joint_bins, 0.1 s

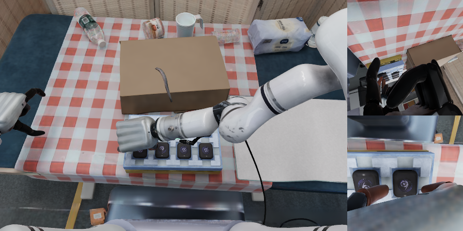R joints 87 -90 10 -94 -67 21 -57, 274 99 92, 0 0 -100, 0 100 0, 47, tips -5 88 130, -13 126 157, -17 76 90, -33 82 79, -47 83 64. L joints -12 -69 -2 -90 81 74 6, 353 380 132, 31 -66 -68, 94 9 34, 98, tips 32 70 140, 41 157 143, 33 86 79, 49 84 69, 60 88 52. Camera 13 15 723, 50 -2 -87, 0 -100 2

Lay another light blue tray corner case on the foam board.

127 125 128 130 126 128 128 135 128 128 128 128 128 128 128 128 128 128 128 128 128 128 128 128 128 128 128 128 128 128 255 128 128 128 128 128 128 128 128 128 128 128 128 128 128 128
